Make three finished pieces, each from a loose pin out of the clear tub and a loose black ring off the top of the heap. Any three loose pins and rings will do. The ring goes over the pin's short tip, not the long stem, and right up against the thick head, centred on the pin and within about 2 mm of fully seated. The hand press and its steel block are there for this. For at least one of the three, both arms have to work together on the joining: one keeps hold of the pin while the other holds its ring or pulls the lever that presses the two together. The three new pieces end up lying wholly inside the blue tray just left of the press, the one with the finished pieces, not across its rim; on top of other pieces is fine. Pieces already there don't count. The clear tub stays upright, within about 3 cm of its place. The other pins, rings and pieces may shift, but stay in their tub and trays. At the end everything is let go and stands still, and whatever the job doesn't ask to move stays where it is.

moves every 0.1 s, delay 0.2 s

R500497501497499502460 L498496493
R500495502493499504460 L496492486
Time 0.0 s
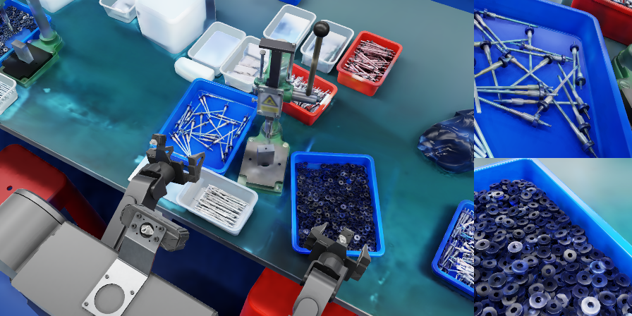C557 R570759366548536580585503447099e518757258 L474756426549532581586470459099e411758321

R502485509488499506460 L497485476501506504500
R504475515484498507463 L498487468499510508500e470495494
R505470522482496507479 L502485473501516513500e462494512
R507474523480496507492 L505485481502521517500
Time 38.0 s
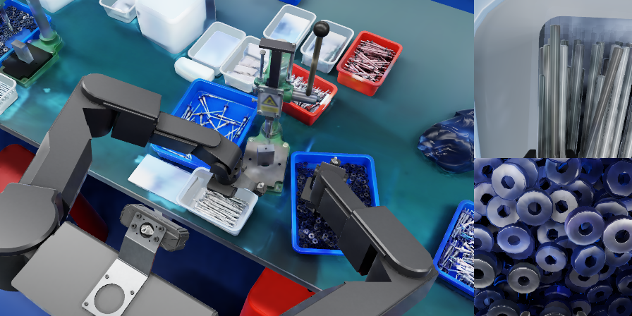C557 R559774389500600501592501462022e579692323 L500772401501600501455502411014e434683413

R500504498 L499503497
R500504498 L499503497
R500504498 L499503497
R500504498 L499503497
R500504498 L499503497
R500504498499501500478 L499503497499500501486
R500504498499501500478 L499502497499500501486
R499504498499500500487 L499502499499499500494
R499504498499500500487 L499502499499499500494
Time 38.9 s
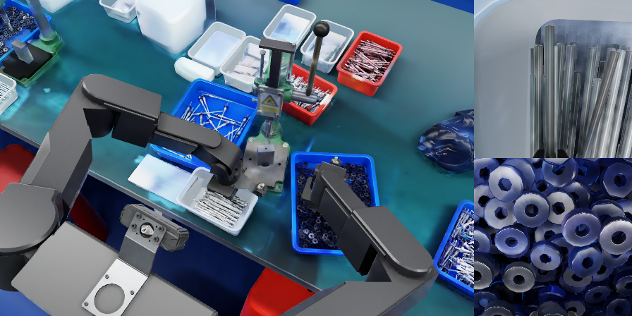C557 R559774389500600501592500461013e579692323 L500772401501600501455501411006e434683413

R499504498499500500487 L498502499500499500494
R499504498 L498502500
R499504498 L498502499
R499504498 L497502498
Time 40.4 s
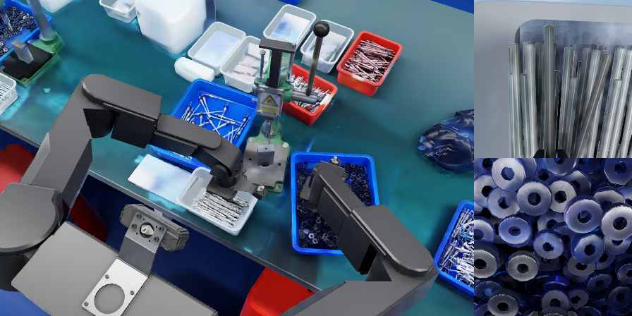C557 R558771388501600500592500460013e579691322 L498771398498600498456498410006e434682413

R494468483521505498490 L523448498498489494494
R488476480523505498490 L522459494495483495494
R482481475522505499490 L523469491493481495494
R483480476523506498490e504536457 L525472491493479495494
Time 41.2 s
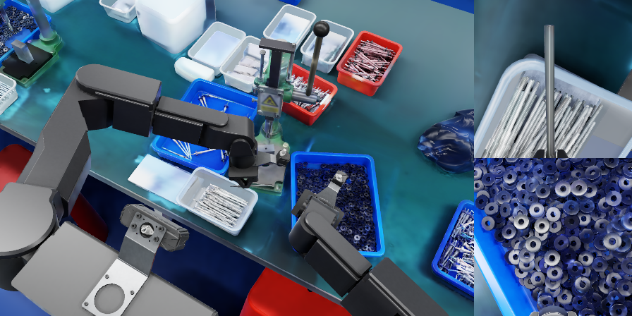C557 R553752378518583553582517445013e586705297 L512747393508598484501484401006e434677414

R483485475522507498490 L528485488492480495494
R482486476523507498490 L529485486491479495494
R479487478523507499490e463548458 L529489485491479496494
R476489479523507500490e456548457 L530488486490479495494
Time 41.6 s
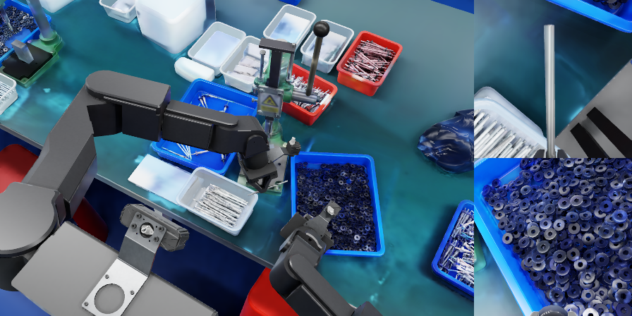C557 R550748369532560574577529443013e578722282 L522744388520595475532470410006e439680413

R475493479522507500490 L530488488490479495494
R481492480522508498490 L529490492490478496494
R480492483522509499490 L529491492491478496494
R480495485521510498490 L529491491491479496494e516532485
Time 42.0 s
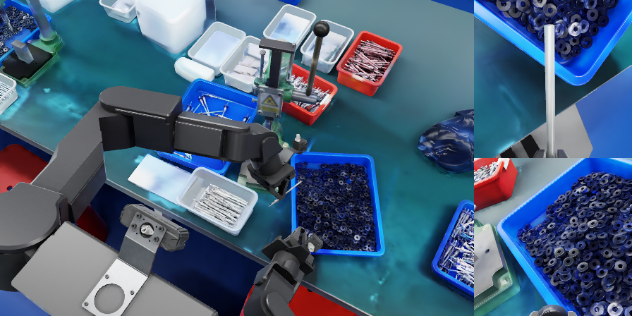C557 R541744362542530586574544448013e562739266 L533742382532590471557457430006e444689409

R483500496516508498490 L521492492493486496494e512526487
R487504505511506499490e465516495 L516493495495490496494
R499500516506504498490e481510509 L507493502498495498494
R508502520501503500490 L504492505
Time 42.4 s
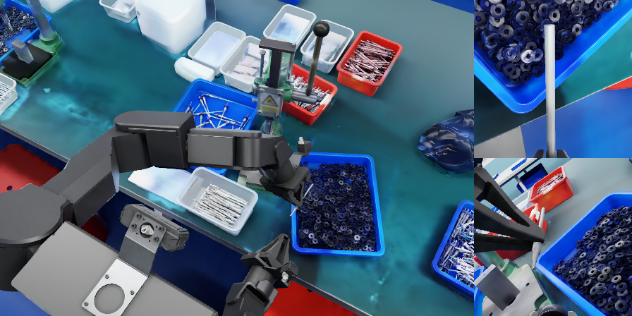C557 R531741359552501585570557457013e544749256 L542742377543586471571448452006e450700404

R513499516 L502494503
R514494513502502498490 L502494503
R507497507 L502494503
R505499504 L502494503
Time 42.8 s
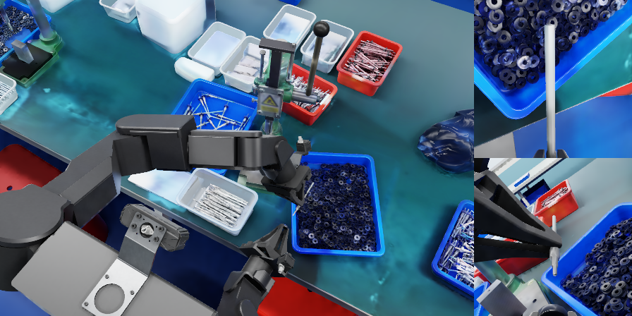C557 R533741364554500584569557456013e540751260 L543741378544585471571447454006e450701404

R504497502 L501495503
R504497502 L501497502
R504497502 L500498501
R504497502
R503497502
R502498501
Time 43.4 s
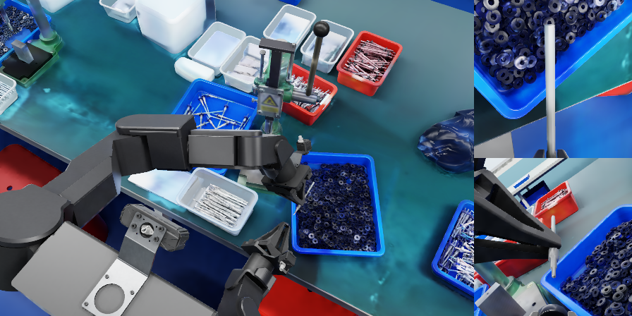C557 R533741365554500584569557456013e541751261 L543741378545585471571447454006e450701404

hold
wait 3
R502499502
R505499505
R506499507
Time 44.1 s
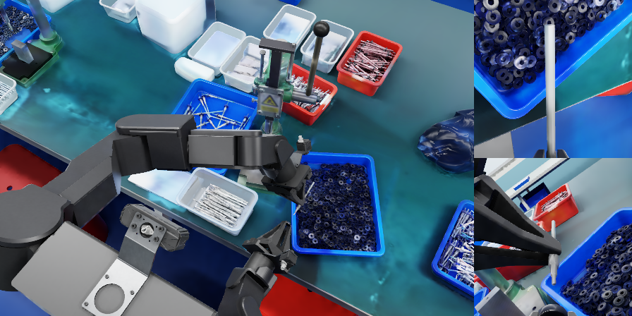C557 R534741365554499584569557456013e541751261 L543741378545585471571447454006e450701404

R506500507
R505501506
R505501506
R504501505
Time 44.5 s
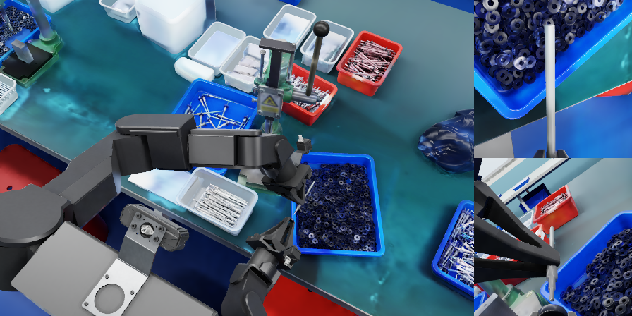C557 R536740368555499584569557456013e542751263 L543741378545585471571447454006e450701404

R503501505
R501501503
hold
hold
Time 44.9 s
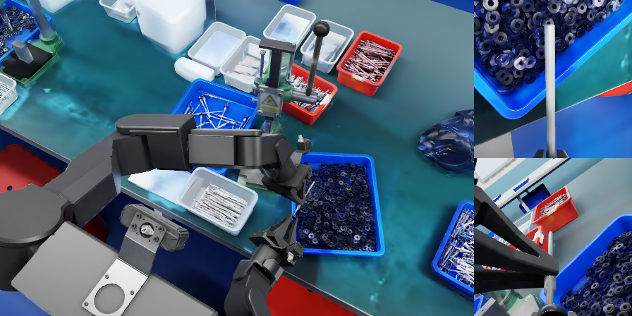C557 R538740369555499584569557456013e543750264 L543741378545585471571447454006e450701404

hold
R499501501
R499501502
R499501503
R500501504
R502500505
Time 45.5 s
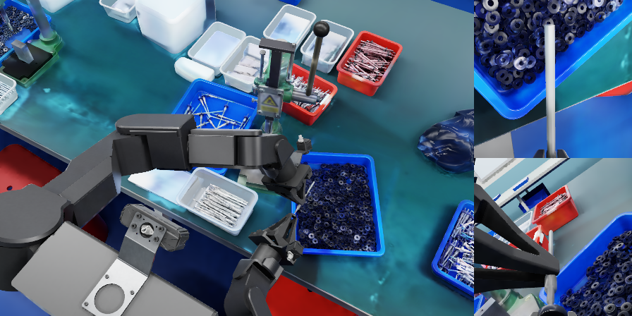C557 R537741370555499584569557455013e543751265 L543741378545585471571447454006e450701404

R503500506
R504500506
R504500507
R503500505
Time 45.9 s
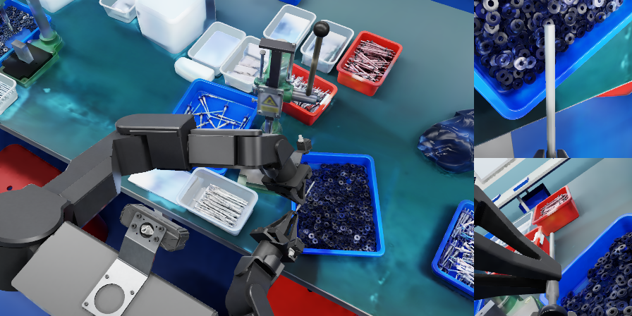C557 R538741372555499584569557456013e543751266 L543741378545585471571447454006e450701404

R503500505
R504500506
R504501506
R505500507 L499501498
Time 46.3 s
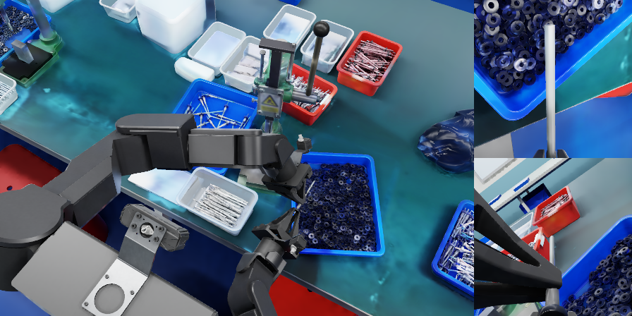C557 R539740374554499584569557456013e544750268 L544741379545585472571447454006e450701404

R507501507 L499501497
R507501507 L499501496
R506501506 L499501496
R508501507 L499501495
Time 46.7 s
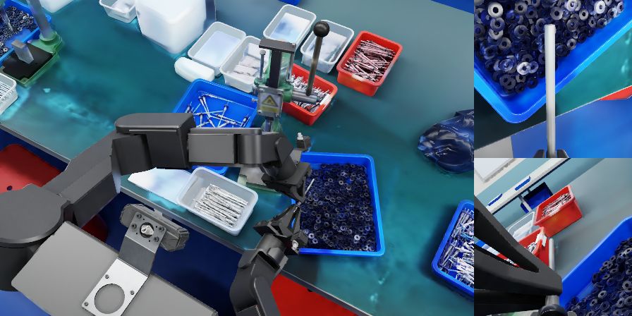C557 R540740376554499584569558456013e544750270 L543740380545585472571447455006e450701404

R500500500500500500490 L500501494
R500500500 L500501491
L499502491
L499501491
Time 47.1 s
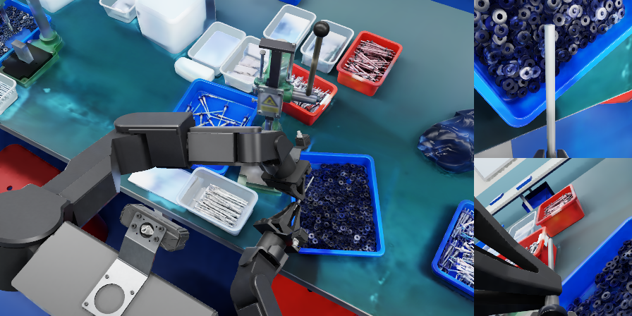C557 R540740377554499584569558457013e544750270 L543740381546585473572447455006e450701404

L499502491
R499500499500500500514 L499502491
R498500498 L499502491
R498500497500500500515 L499502491
R497500496500500500505 L500503495
R494499491 L501503497
R491500486 L501502498
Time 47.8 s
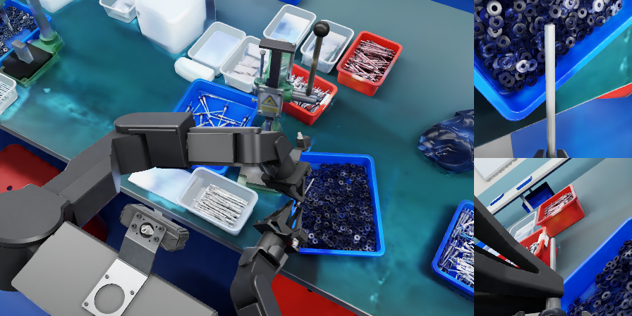C557 R540740377554499584569558457027e544750270 L543740379545585472571447454006e450701404

R488499478498498500500
R487497473497496499500
R499496475491492498500
R514498477484489497500
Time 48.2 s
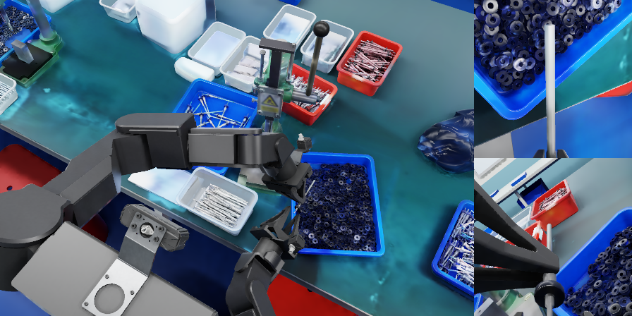C557 R536741371553502585569558456027e546749266 L543740379545585471571447454006e450701404

R526491484483487495500 L494501502
R529487489482486496500 L489502504501499501494
R529490494481485496500 L469507507503499505494
R529492497480485495500 L450513511505499508494
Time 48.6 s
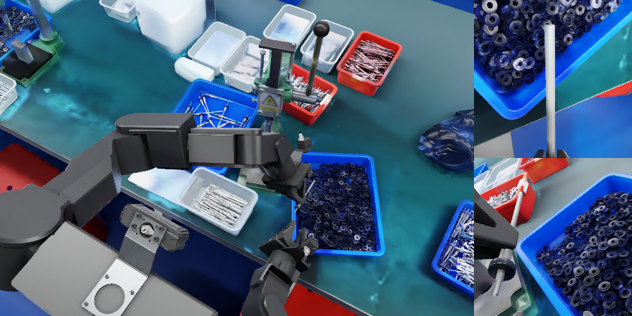C557 R544744365538528588577543453027e562738263 L543740378545585471570447453006e448700405

R530494503480486494500e545449506 L435515512508500512494
R529496508480486495500e537452509 L430515506509501515494
R529502513479487495500 L432513507510502515494
R534506516477488494500 L435507516512503514494
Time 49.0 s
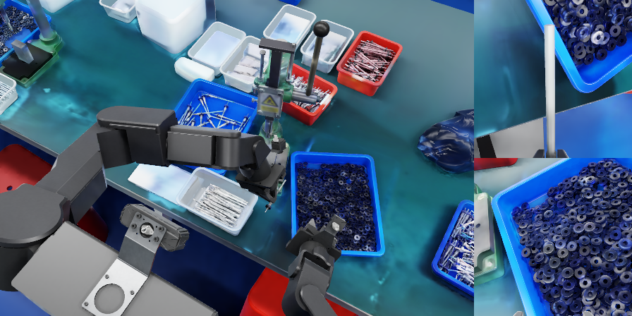C557 R552743367518553583588529463027e581719267 L519748381529593479580464451006e437697409

R531507519477488494500 L441505534513501514494
R529509521478489494500 L446507544512501514494
R526512522477489495500 L459509557510500512494
R524512525477490495500 L467511566508498510494
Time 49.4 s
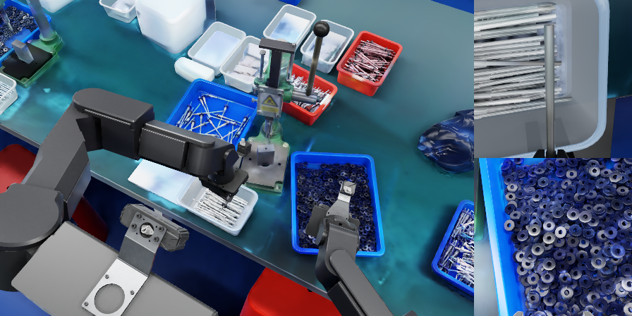C557 R560745375505577564596513476027e590704278 L496752390509599492582488444006e427688413

R516512529478489496500 L479514576506495506494e484487502
R513514529477488497500 L486516579504495503494e487496501
R515517526477489496500 L492525575502494502494
R516518526477490496500 L496530572502494502494
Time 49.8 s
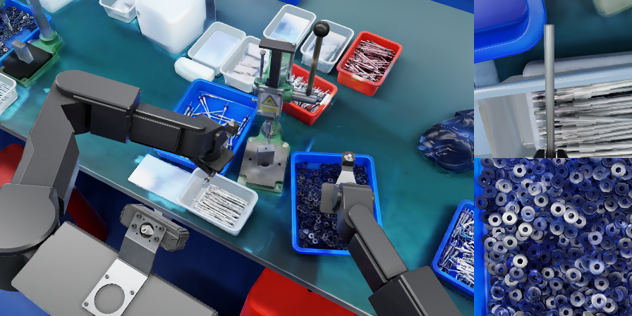C557 R565748384499594535600504494027e590694295 L490757414502600498580497441006e423681414

R513523521479491497500 L498535558502494502494
R513526519482493496500 L501540539501495502494
R511525508487497497500 L498538518500497502494
R509521504492500498500 L495532509500497502494
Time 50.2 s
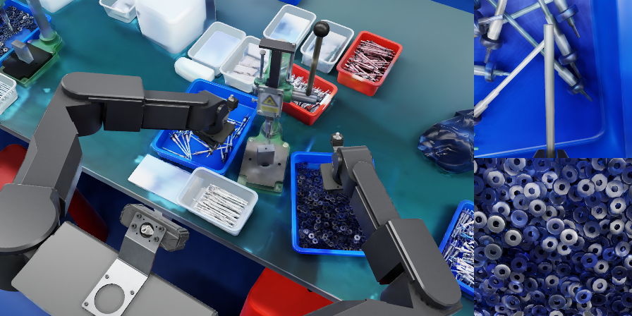C557 R567755394498600507599501512027e585690313 L492768436502600500582498443006e426683414

R507512499496500499500e497490510 L494521505500498502514
R505507498e499486507 L495515503
R506501498499499497500 L498508501500499501506e499510498
R503502498 L497506500e497508498
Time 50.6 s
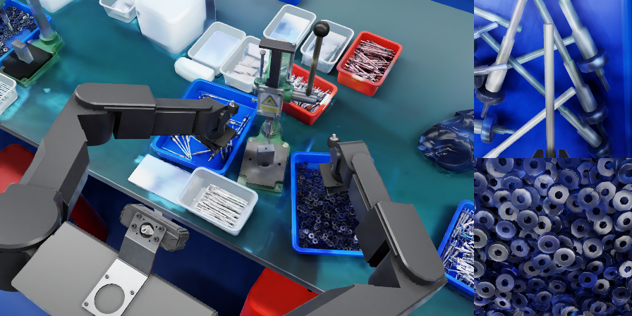C557 R568761395498600500599502513027e582689320 L491775438501600500584499445012e430688413

R502504496 L498505498
R502504497 L498503500
R502503497e500492502 L499502500
R502502498e501492502 L498502500
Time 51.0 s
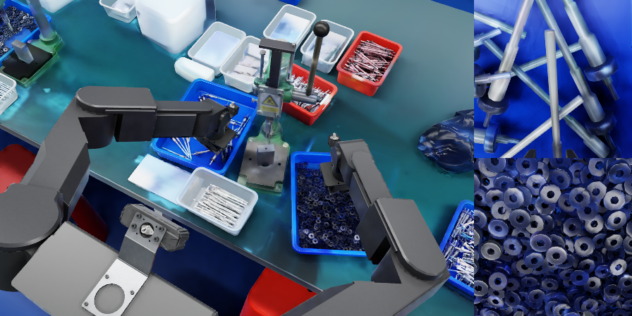C557 R569760395500600500599500513028e582686321 L491777438500600501583500445014e430690412

R505499499 L499502499
R502498501 L499502499
hold
hold
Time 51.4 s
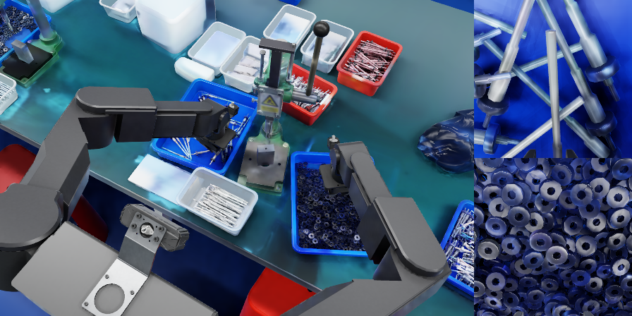C557 R569761395500600500599500513028e581685322 L491777438500600500584500445014e430690412

hold
hold
hold
hold
hold
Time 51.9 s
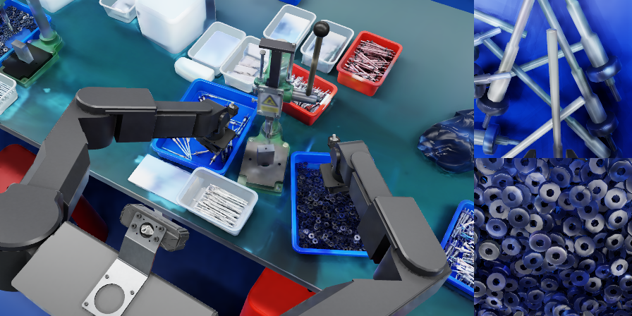C557 R569761395500600500599500513028e581685322 L491777438500600500584500445014e430690412

hold
hold
hold
L497493495
L495486489
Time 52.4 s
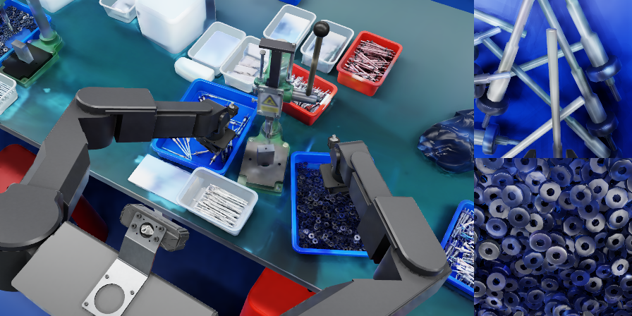C557 R569761395500600500599500513028e581685322 L491777438500600500584500445014e429690412

L494474478500507499500
R501501500 L493464474501512498500
Re499491504 L495462476501521498500
Re499490505 L498465480502527498500
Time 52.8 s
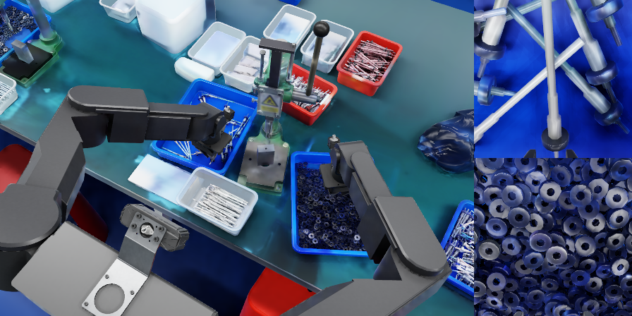C557 R569761395500600500599500513028e581684322 L487774432499600498583500444014e425689413

R503499500 L498472481502528499500
L496475480502529500500
R499502500 L496476481502528500500e487482501
R499502500 L498476480502528500500e488483501
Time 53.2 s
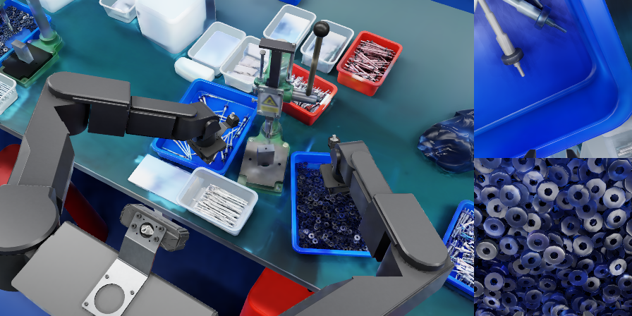C557 R569761395500600500599500513028e581682323 L485763421500600498554498416014e417680414

R499502499 L500478479501528499500
R500502500e499492504 L502477480502528499500
R500502499e499491504 L503479481503527499500
R504499500 L504481478502528499500
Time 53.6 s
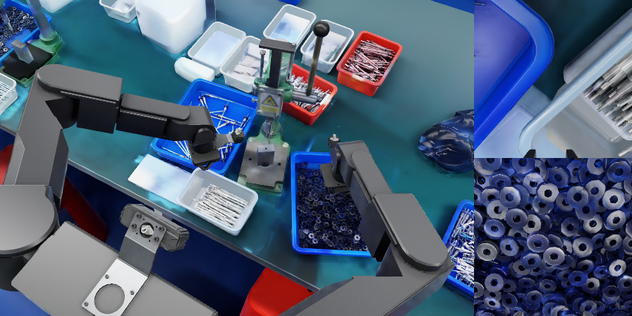C557 R568762394498600500599502513028e581682323 L485756412500600498518498402014e414675415

R500499502 L506483478502528500500
L510484479502528500500
L516487480502529500500
L520488480502530499500
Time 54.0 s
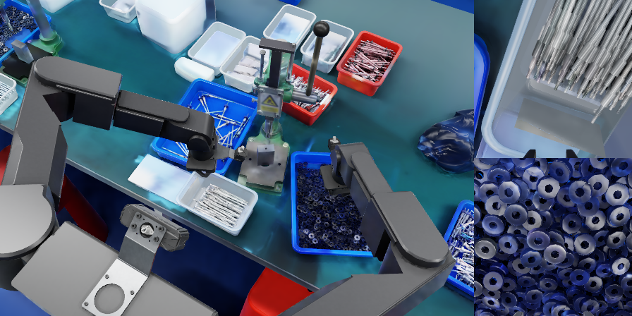C557 R569762394500600499599500513028e581681324 L486752405500600498485498401014e415671415

R500501501 L523494489502525499500
Re498493504 L524500498503521499500
R499507501500500500494e496497506 L519512508503512500500
R500512502500500499494 L512519512503506501500
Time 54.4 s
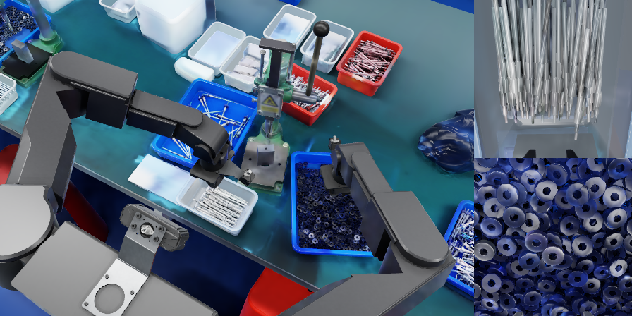C557 R569762394499600500599501512028e581680325 L494751396501600497445498417014e424669415

R499518501500500500496 L503526511503502501500
R500521498 L497531505
R500517496 L494527498
R500509497 L496518500
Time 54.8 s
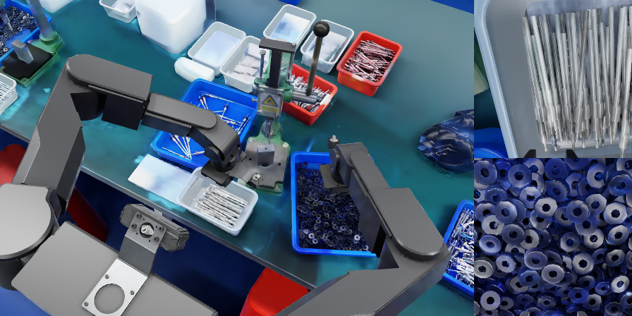C557 R569766396500600501599500512022e579680326 L498758400502600500441501419014e430672415

R500504499 L500507501
R499504499 L500503500
R499504499 L499502499
R499504498 L499502499
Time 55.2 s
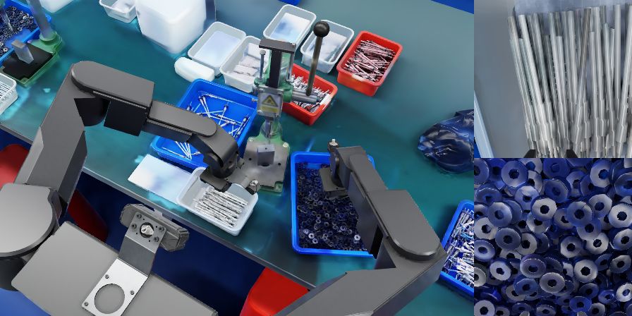C557 R569767396500600501599500512022e579682327 L497762400501600500442501419014e431675415

R499503498 L499502499
R499502498 L499502499
hold
hold
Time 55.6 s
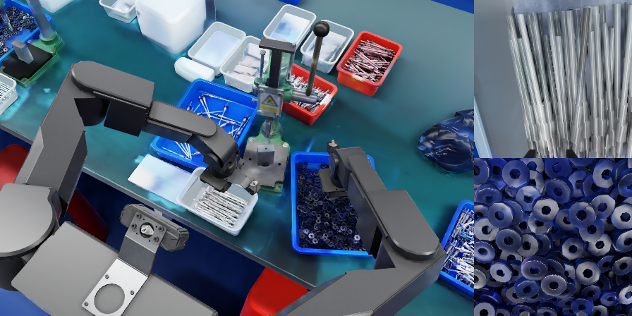C557 R569768395500600500599500512022e579682327 L497763400501600500441501419014e431675414

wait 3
R500505500 L499501497
R501510501 L498502495
R500514501 L495504490
R501515502 L492506486
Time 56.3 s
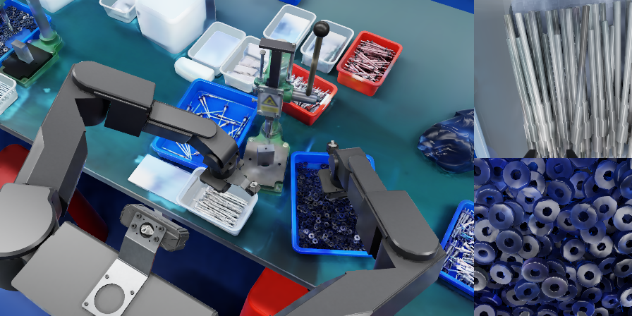C557 R569769395500600501599500513022e578683327 L497763400501600501441501419014e432675414

R501511502 L492505487
R502508502 L493503493
R502505502 L495501499
R502504502 L495500500
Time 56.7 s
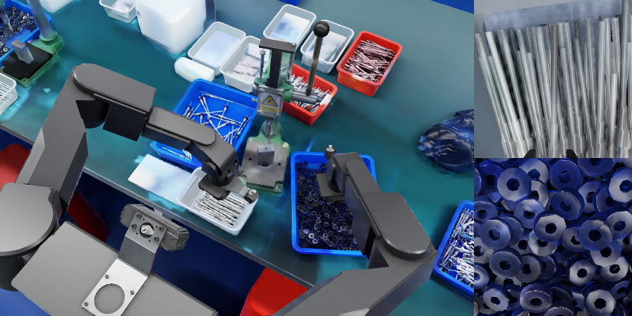C557 R569774396499600500599500513022e577685329 L496765395501600500440501420014e431677414

R502504500 L495507501
R501504500 L494512501
R501504499 L493515501
R501504499 L495513503
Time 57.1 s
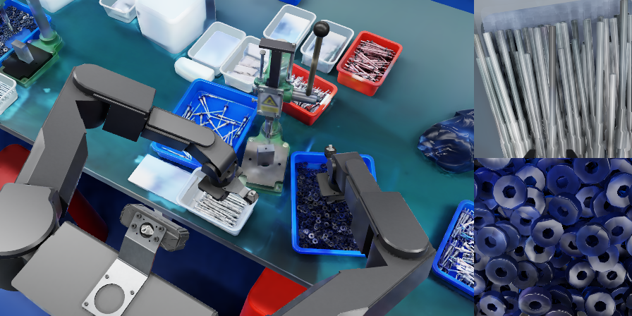C557 R569774396500600501599500513022e576686329 L496766395502600501439501420014e431677414

R501504499 L497510504
R501504499 L497509504
R501504499 L497509503
R501504499 L497508502
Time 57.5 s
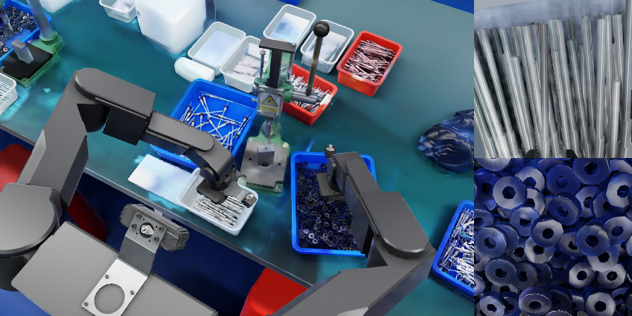C557 R569774396500600501599500513022e576686329 L495770396501600501440501420014e431680414

R501504499 L498507501
R501504499 L499506501
R501504499 L499504501
R501504499 L499503501
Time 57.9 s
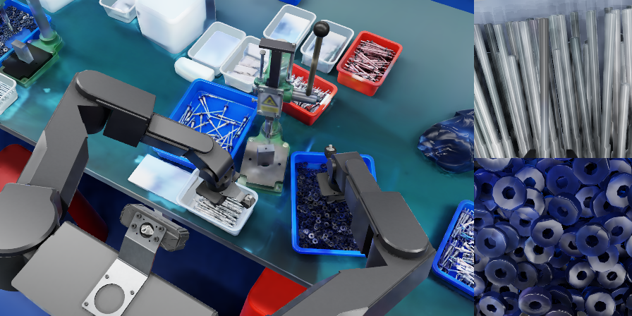C557 R569774397500600501599500513022e576686329 L494772396501600501440501420014e431681414

R501504499 L499503501
R501504499 L499503501
R501504499 L499503501
R501504499 L499503500
R501504499 L499503500
R501504499 L498503500
R501504499499501500477 L498503500499499501486
R501504499499501500478 L498503500499499501486
R500504498499501500487 L499502500500499500494
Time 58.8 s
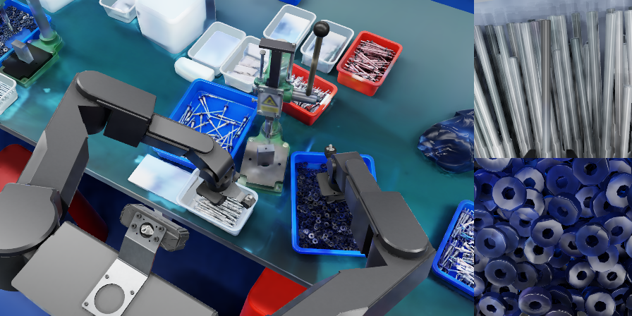C557 R569774397500600501599500513013e576686329 L494772396501600500440501420006e432681414

R500504498500501500487 L499502501500499500494
R500504498500500500487 L498502500500499500494
R499504497 L498502500
R500504496 L498502500
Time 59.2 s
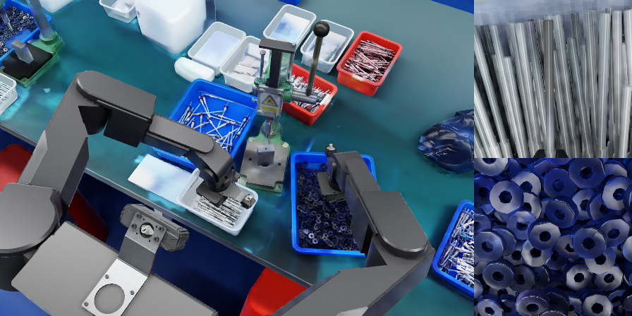C557 R569774397500600501599500512013e576686329 L494772396501600500440501420006e432681414

R499504496 L498502500
R499504496 L498502500
R500504496 L498502500
R500504496 L498502500
R500504496 L498502500
R500504496 L498502500
R500498496 L498496500
R499493496 L498491500
R498478495 L501474499
R497463495502501501490 L503458499
